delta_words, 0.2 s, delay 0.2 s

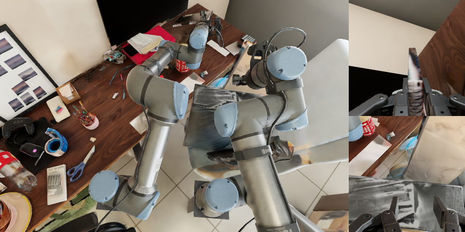R 279 617 457, 5 88 47, 100 -2 -8, 49. L 184 747 987, 23 35 91, 20 90 -39, 18. Camera 1032, 1 89 46, 100 -2 0

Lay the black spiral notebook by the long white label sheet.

R right 0 open 1 L left 30 up 4 near 4 tipnear 10 ccw 12 tipright 8 close 18
